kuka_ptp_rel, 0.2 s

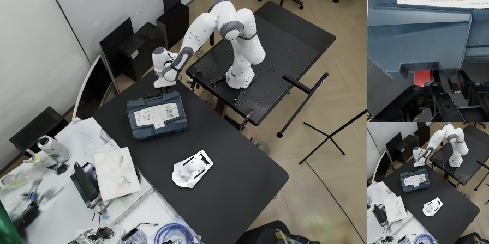R joints -15 22 -20 -129 30 148 64, 444 -297 171, 9 12 -99, 83 -56 1, 25. Camera 1028 431 1520, -33 -31 -89, -68 73 0

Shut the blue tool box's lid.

PTP_REL {A1 -4.96, A2 3.80, A3 3.25, A4 2.17, A5 5.43, A6 -0.47, A7 -6.63}
GRIP(0.4)
